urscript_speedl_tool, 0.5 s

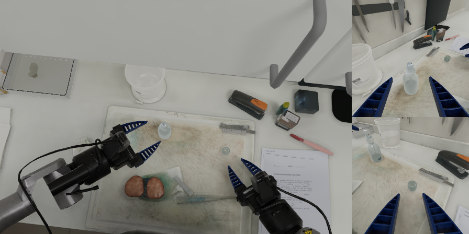R 189 923 134, -44 42 79, 87 0 49, 43. L -78 869 222, 80 28 53, 55 0 -83, 70. Camera 986, 0 95 30, 100 0 0

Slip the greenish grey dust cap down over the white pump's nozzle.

speedl(in_tool([-0.009, 0.003, 0.044, 0.00, 0.00, 0.00]), a=5) # right
rq_move(150) # right
speedl(in_tool([-0.047, -0.004, 0.035, 0.00, -0.01, 0.00]), a=5) # left
rq_move(81) # left
